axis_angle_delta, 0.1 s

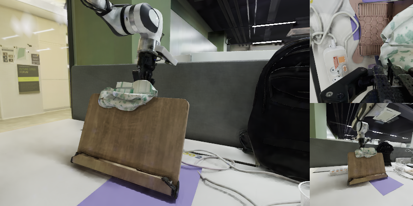R 686 35 248, -29 -2 -96, -96 5 29, 10. Camera 87 -332 315, 88 45 -13, 46 -89 2

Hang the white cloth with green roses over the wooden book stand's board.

position: -0.4 0.0 -0.4; rotation: 0.84 0.17 0.52 2.1; gripper: 0.0
